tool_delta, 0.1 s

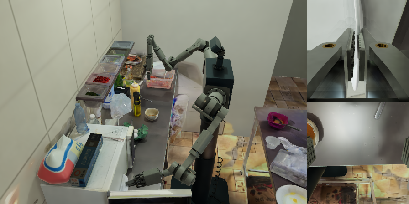R -28 1111 2001, 1 100 2, 17 -2 99, 81. L -148 1307 1046, -96 22 -17, 22 98 2, 4. Camera 1404, 0 56 83, 100 0 0

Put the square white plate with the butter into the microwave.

L511483561501500500496
